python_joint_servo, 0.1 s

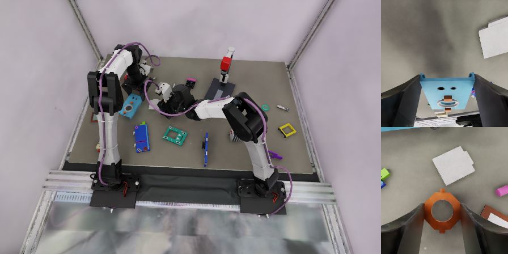R joints 48 124 78 15 -11 -10, 362 137 51, 41 75 -51, 88 -47 2, 49. L joints -4 135 120 -74 2 17, 430 284 59, 0 -3 -100, -36 -93 3, 73. Camera -192 -1 869, 49 1 -87, 4 -100 2
right.servo_j([0.839, 2.167, 1.362, 0.260, -0.189, -0.167])
right.gripper.move(0.049)
left.servo_j([-0.062, 2.357, 2.097, -1.292, 0.030, 0.303])
left.gripper.move(0.073)

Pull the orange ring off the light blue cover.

right.servo_j([0.842, 2.208, 1.318, 0.324, -0.195, -0.158])
right.gripper.move(0.035)
left.servo_j([-0.039, 2.399, 2.057, -1.252, 0.004, 0.469])
left.gripper.move(0.059)
